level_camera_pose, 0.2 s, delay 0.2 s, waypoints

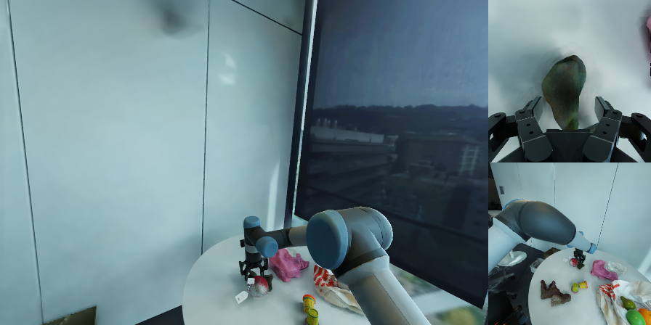R 93 665 849, 12 99 8, 97 -13 22, 64. Camera 707, 1 14 99, 100 -7 0
R523666462512599508597487522064

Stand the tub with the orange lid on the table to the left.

R532649459510600500598491515072
